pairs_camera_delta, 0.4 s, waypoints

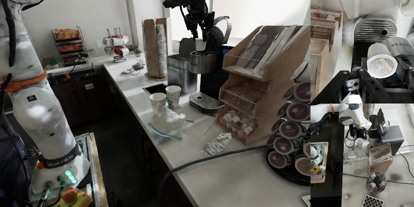R 187 -268 622, 31 75 58, -51 -38 77, 49. Camera 464, -9 -87 -49

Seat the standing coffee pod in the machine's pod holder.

position x=+38 y=-51 z=+108 rotation rx=-0.3 ry=+0.3 rz=+0.6 grip=-19
